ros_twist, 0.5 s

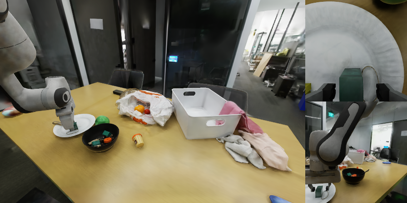R 458 330 38, 0 -1 -100, -64 -77 1, 54. Camera 102 -313 477, 83 33 -45, 37 -93 0

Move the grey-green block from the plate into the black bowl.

twist: {linear: {x: 0.001, y: -0.001, z: 0.001}, angular: {x: 0.00, y: 0.00, z: 0.00}}
gripper: {position: 0.056}
